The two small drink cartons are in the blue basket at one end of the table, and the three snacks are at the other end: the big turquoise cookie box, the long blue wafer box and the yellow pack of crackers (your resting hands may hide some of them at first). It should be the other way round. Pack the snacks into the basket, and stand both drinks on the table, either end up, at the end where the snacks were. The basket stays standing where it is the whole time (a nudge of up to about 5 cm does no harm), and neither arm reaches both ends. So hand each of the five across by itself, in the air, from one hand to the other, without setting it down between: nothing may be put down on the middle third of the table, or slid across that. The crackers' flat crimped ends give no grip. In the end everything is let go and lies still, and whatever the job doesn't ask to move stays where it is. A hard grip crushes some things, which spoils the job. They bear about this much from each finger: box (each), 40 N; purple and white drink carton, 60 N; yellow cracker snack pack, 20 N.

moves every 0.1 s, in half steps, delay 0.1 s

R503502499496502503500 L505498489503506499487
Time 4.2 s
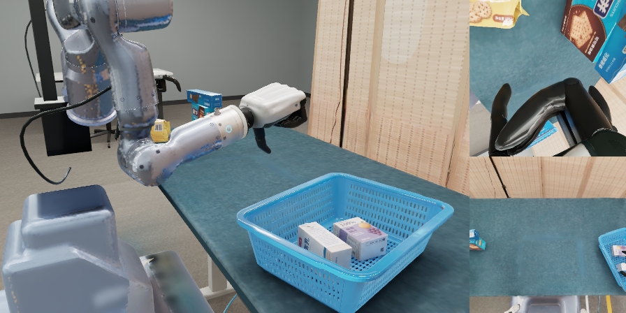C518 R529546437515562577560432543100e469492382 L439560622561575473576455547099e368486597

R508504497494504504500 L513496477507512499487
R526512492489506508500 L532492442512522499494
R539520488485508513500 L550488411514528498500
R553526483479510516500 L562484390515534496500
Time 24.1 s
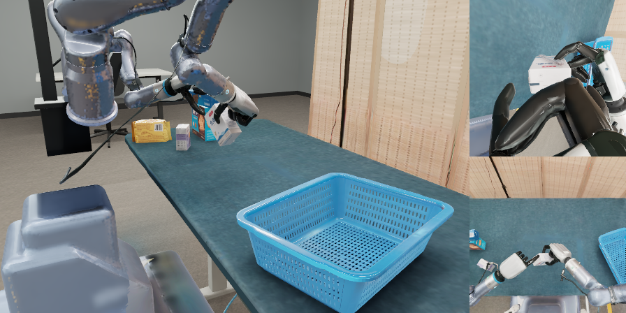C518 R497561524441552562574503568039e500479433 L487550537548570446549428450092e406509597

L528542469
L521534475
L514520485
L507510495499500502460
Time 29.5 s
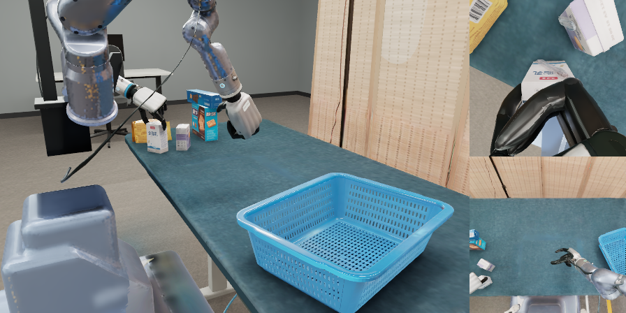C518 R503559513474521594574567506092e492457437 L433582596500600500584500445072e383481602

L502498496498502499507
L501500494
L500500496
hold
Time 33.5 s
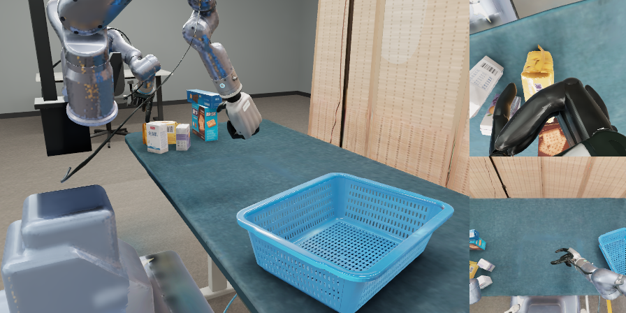C518 R503559513474521594574567506093e492457437 L421580623525597505483500599089e397507599

L519546489e531514491
L500538496
L503528495
L503512499500502500492
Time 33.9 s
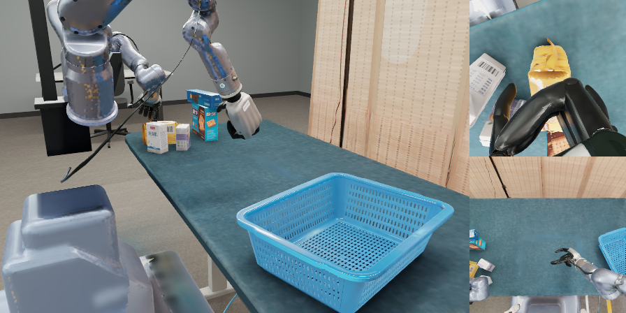C518 R503559513474521594574567506093e492457437 L425588621525597504485500599089e403510597

L501506498500502500492
L501502498500502500484
L499502497500500500484
L499502497500500500484
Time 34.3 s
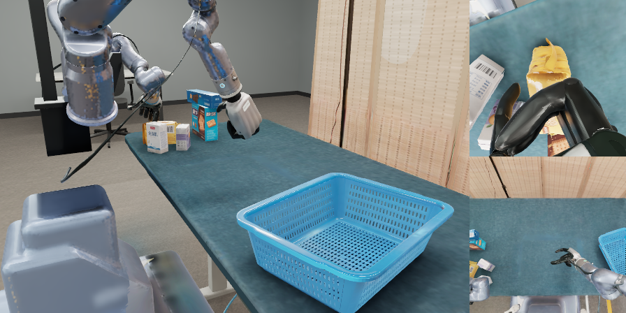C518 R503559513474521594574567506093e492457437 L425589621525597504486500599071e403511596

L499502497500500500484
L500500500500500500484
L498500499500500500484
L498500499500500500484
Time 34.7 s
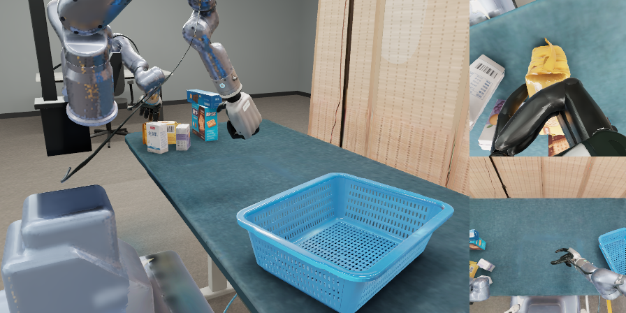C518 R503559513474521594574567506093e492457437 L426589621526597503486500599046e403511596

L500500500500500500484
L500500500500500500492
L500500500500500500492
L500500500500500500492
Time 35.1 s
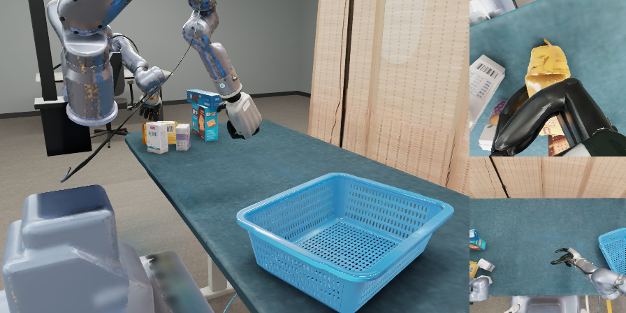C518 R503559513474521594574567506093e492457437 L425589621526597503486500599043e403511596

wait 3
L500478500
L500458500
L500420504
L503392504
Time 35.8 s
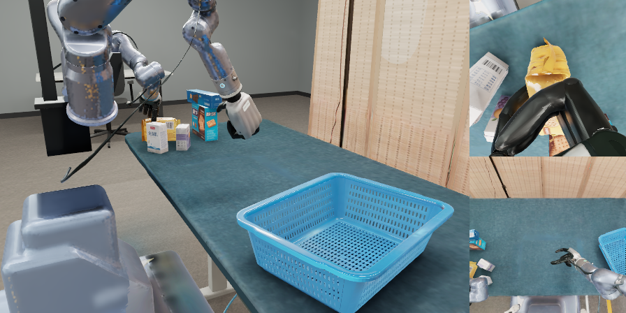C518 R503559513474521594574567506093e492457437 L425583620525597503486501599043e403507598

L533382500506512496490e530410517
L559388493511526496490e548406507
L588416487512542497490
L604442488515550496490
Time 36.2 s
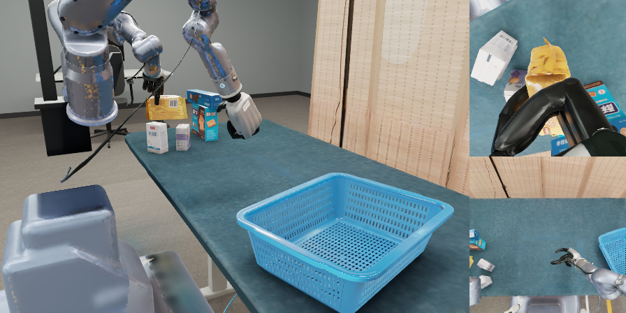C518 R503559513474521594574567506093e492457437 L433562619527596504499496600043e408492600

L612466483514558494490
L612476483515558492490e537454487
L608484479515558492490e533460487
L607486476515560492490
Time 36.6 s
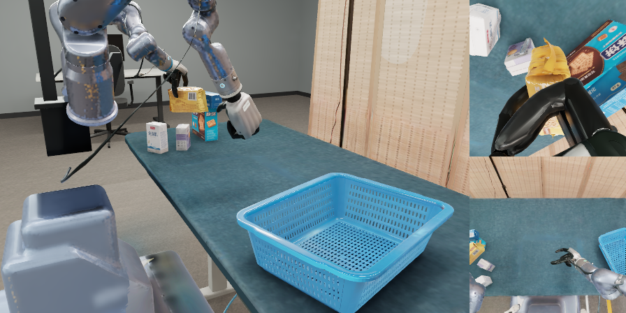C518 R503559513474521594574567506093e492457437 L455555616533594502537485592043e416485598

L600490468516560490490
L595492464519560489490
L587494453519562487490
L581496446519560487490
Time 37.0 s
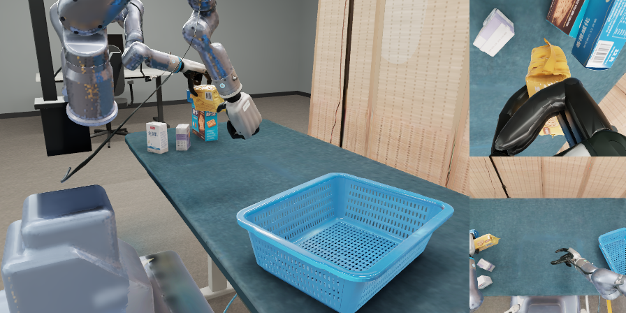C518 R503559513474521594574567506093e492457437 L475553609540592498570471566043e418484597

L570498438524558487490
L562500432525558485490
L552500419527558486490
L545498415528558487490
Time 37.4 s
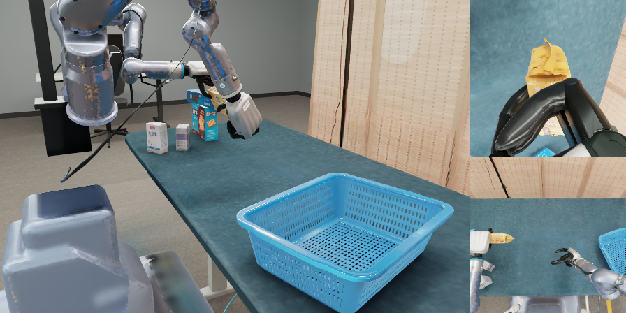C518 R503559513474521594574567506093e492457437 L489552597548588495585455526043e420488596

L539498405528556487490
L533498403530554488490
L526496395532554489490
L522494393532554489490
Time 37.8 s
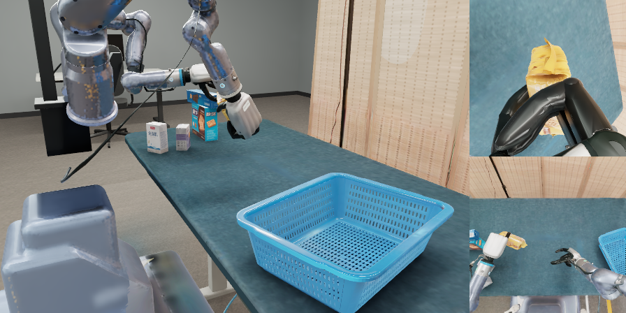C518 R503559513474521594574567506093e492457437 L497552578553584493583447482043e424492594

L518496389532552489490
L516498388534550490490
L513498386530550492490e534488476
L512496388529548494490e534478474
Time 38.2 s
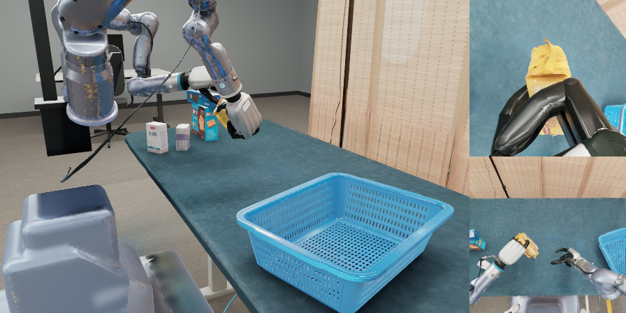C518 R503559513474521594574567506093e492457437 L500551555557582493564450442043e432493589

L512496406524540496490
L511494421520532496490
L509496449513520495490
L508498466508514497490
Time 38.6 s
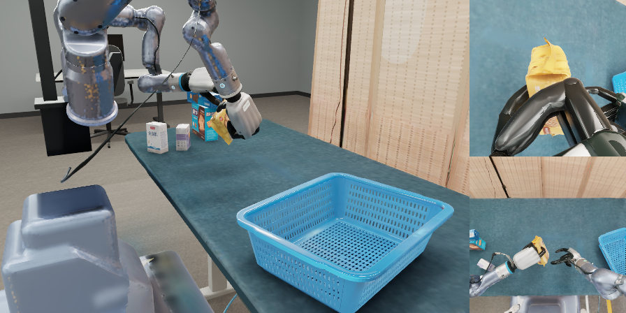C518 R503559513474521594574567506093e492457437 L502551537557582491545459420043e438489584

L503500484504506500490
L502498492
hold
hold
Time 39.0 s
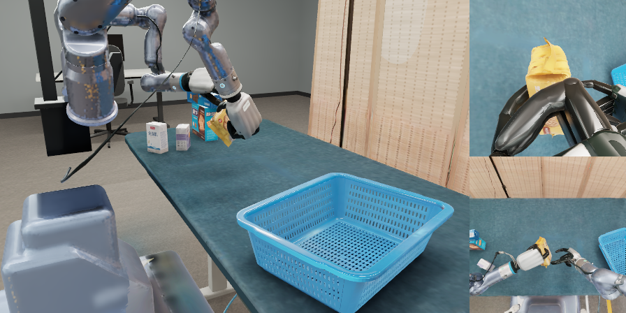C518 R503559513474521594574567506093e492457437 L502551534557582490541461418043e439488582

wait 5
R497508512496500503500
R492516525495500506500
R485516541497498505500
R481514549
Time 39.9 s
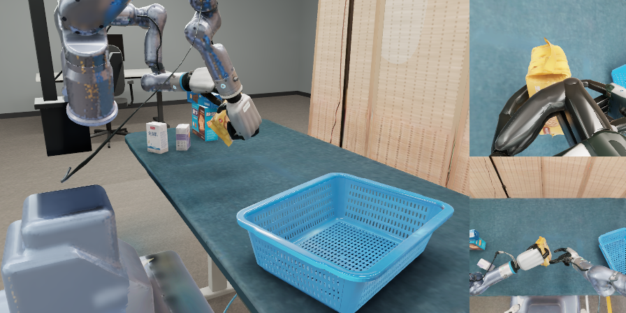C518 R503561516474522594572569504093e492457442 L503550534557582491541462417043e440488582

R484510537
R488506525
R497504512497500501492
R497500505500500500492
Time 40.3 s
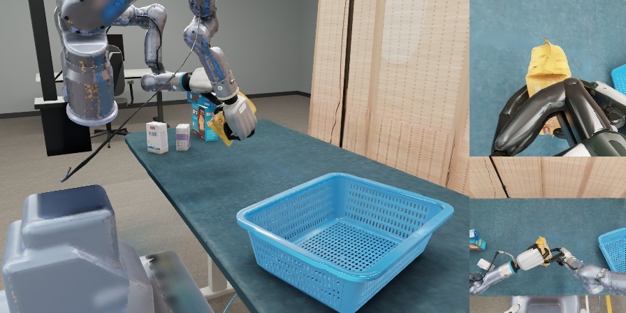C518 R501563522473522594572569504093e493459448 L503550534557582491541461417043e440488582

R499500502500500500484
R497502501500500500484
R497502501500500500484
R497500501500498500484
